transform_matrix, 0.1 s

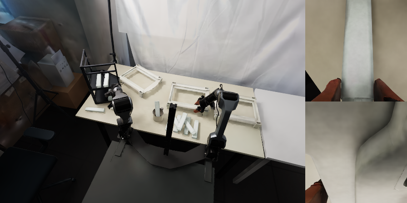R 330 -169 42, -1 50 -86, -100 -1 1, 64. L 134 403 110, 6 12 -99, 85 -53 -1, 32. Camera -542 -38 1048, 64 17 -75, 25 -97 0
right matrix: 0.000 -1.000 -0.015 0.330 -0.864 -0.007 0.503 -0.169 -0.503 0.013 -0.864 0.042; gripper: 0.064
left matrix: 0.522 0.851 0.064 0.134 0.842 -0.525 0.121 0.403 0.136 -0.009 -0.991 0.110; gripper: 0.032

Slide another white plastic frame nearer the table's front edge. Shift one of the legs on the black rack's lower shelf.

right gripper: 0.024
left matrix: 0.512 0.856 0.073 0.125 0.845 -0.517 0.136 0.390 0.154 -0.008 -0.988 0.080; gripper: 0.000
